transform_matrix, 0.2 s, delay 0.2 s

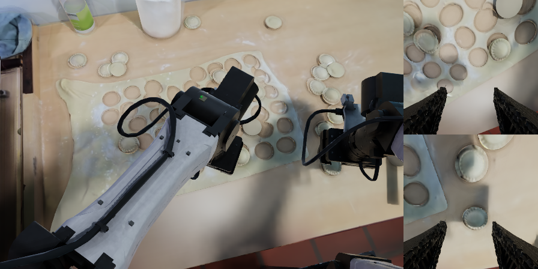R 245 -309 51, 14 -1 -99, -31 -95 -3, 64. L 290 -36 98, 14 -6 -99, -54 -84 -3, 64. Camera 94 23 696, 37 -8 -92, -21 -98 0
right matrix: 0.940 -0.311 0.144 0.245 -0.312 -0.950 -0.015 -0.309 0.141 -0.031 -0.990 0.051; gripper: 0.064
left matrix: 0.828 -0.543 0.139 0.290 -0.540 -0.839 -0.059 -0.036 0.148 -0.026 -0.989 0.098; gripper: 0.064

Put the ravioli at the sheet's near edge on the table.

right matrix: 0.931 -0.339 0.133 0.243 -0.336 -0.941 -0.043 -0.315 0.140 -0.005 -0.990 0.049; gripper: 0.063
left matrix: 0.774 -0.626 0.090 0.303 -0.621 -0.779 -0.086 -0.114 0.124 0.010 -0.992 0.052; gripper: 0.063
